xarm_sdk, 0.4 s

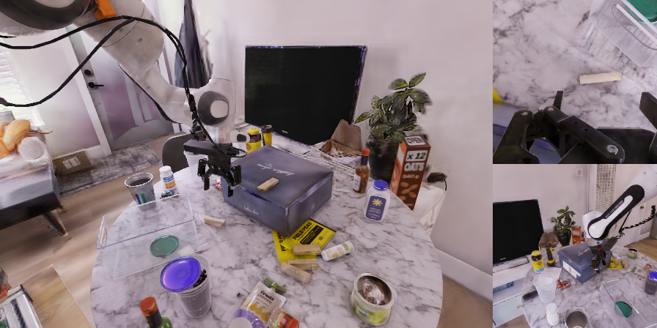R 575 81 125, -27 -5 -96, -19 98 0, 88. Camera 151 -423 575, 66 58 -47, 63 -77 -7
arm.set_servo_cartesian([574.6, 81.3, 125.4, 179.8, -16.0, -168.9])
arm.set_gripper_position(850)

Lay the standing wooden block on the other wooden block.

arm.set_servo_cartesian([559.0, 94.1, 76.2, 180.1, -15.2, -163.0])
arm.set_gripper_position(844)
